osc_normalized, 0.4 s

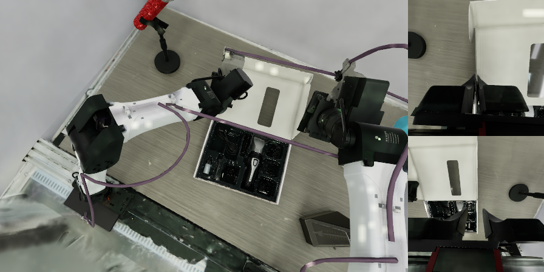R 437 -167 214, 55 10 -83, 17 -99 0, 41. L 466 101 92, 70 14 -70, 16 -99 -4, 2. Camera 144 -3 770, 23 13 -97, 47 -88 -1

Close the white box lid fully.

[-0.001, 0.000, -0.001, 0.000, 0.000, 0.000, 0.05, -0.118, -0.018, 0.113, 0.070, -0.416, -0.003, 1.00]
